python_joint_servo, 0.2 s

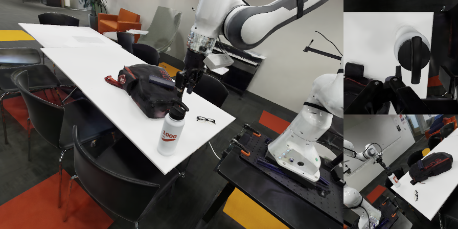R joints 17 4 18 -126 -3 131 41, 441 309 329, 0 0 -100, 7 100 0, 52. Camera 176 840 624, 40 -72 -57, -76 -61 23
arm.servo_j([0.302, 0.073, 0.314, -2.207, -0.061, 2.282, 0.708])
arm.gripper.move(0.052)

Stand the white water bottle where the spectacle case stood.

arm.servo_j([0.302, 0.090, 0.311, -2.213, -0.072, 2.307, 0.714])
